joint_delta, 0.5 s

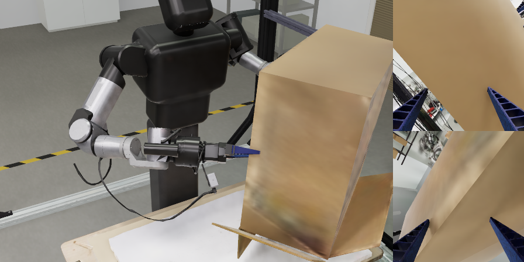R joints -29 -44 23 -107 -107 23 -4, 477 -10 464, 57 82 -7, -67 42 -61, 103. L joints 49 30 27 -114 -6 -52 70, 254 392 452, 92 -31 23, -14 -82 -56, 103. Camera 1421 -718 1223, -76 41 -50, 48 88 0

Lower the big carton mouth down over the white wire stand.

R529552493523471542413500 L465493459548472449532500
